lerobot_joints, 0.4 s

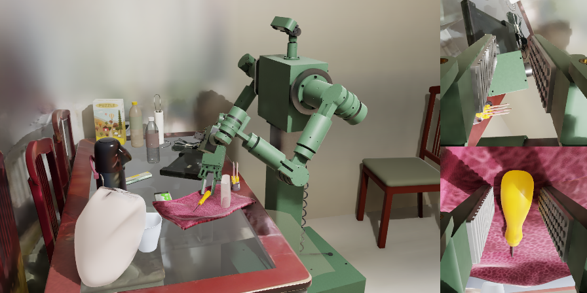R joints 129 -96 19 89 22 -75 26, 402 24 27, 33 43 -84, -79 61 0, 36. L joints -127 -79 103 -94 -88 94 -12, 463 138 313, -8 -93 -35, -47 -27 84, 26. Camera 943 1678 878, -32 -88 -34, -94 34 0
{"right_j1.pos": 128.6, "right_j2.pos": -95.6, "right_j3.pos": 18.8, "right_j4.pos": 88.7, "right_j5.pos": 21.9, "right_j6.pos": -75.1, "right_j7.pos": 25.6, "right_grip.pos": 43, "left_j1.pos": -126.8, "left_j2.pos": -79.1, "left_j3.pos": 102.6, "left_j4.pos": -93.8, "left_j5.pos": -87.6, "left_j6.pos": 93.7, "left_j7.pos": -12.0, "left_grip.pos": 31}

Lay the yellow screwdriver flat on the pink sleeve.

{"right_j1.pos": 129.6, "right_j2.pos": -96.1, "right_j3.pos": 19.6, "right_j4.pos": 90.1, "right_j5.pos": 22.6, "right_j6.pos": -77.2, "right_j7.pos": 25.8, "right_grip.pos": 44, "left_j1.pos": -126.8, "left_j2.pos": -79.1, "left_j3.pos": 102.6, "left_j4.pos": -93.8, "left_j5.pos": -87.6, "left_j6.pos": 93.7, "left_j7.pos": -12.0, "left_grip.pos": 32}
